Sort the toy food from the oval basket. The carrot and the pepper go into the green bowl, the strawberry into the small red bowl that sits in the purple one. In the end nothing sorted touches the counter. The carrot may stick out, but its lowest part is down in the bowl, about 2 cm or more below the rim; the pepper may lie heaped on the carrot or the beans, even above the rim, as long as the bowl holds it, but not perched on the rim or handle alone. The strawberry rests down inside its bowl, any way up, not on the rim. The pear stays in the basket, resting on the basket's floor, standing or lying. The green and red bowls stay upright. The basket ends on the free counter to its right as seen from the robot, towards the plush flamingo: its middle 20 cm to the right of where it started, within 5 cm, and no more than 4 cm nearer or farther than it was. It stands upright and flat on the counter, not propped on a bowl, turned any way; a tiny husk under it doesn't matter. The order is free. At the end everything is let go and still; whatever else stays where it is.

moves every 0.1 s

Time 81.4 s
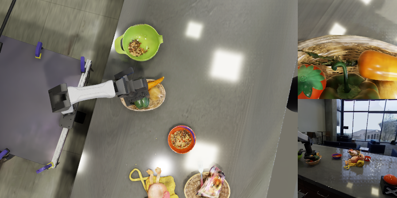C585 R495847282528596501588474539074

R499505499
R499505499
R499505499
R499504499
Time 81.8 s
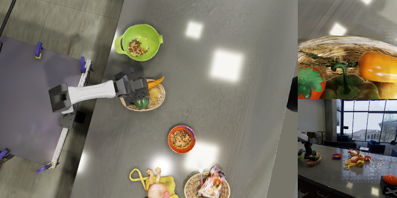C585 R494848281527596501589475539074

R500502499
hold
R500500501501500500478
R500500501501500500478
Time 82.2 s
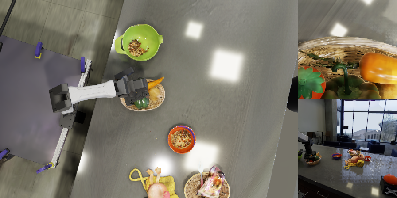C585 R494848281526596501589475539069

R500499501501500500483
R500499501501500500485
R501499501500500500485
R501499501500500500485
R501492501500500498490
R501485500501500496490
R501479501501500495490
R501472502501500493490
R502462504501500492490
